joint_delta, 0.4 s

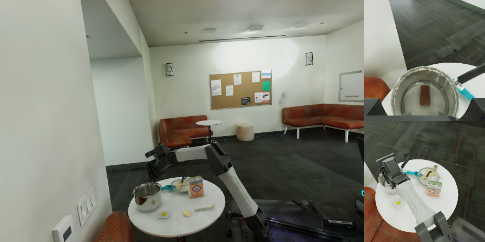R joints -23 122 110 -20 -1 -1, 546 -231 177, 78 -31 -54, -37 -93 1, 43. Camera 138 696 646, 21 -97 -14, -98 -20 -9

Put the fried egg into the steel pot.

R504392332552469485501
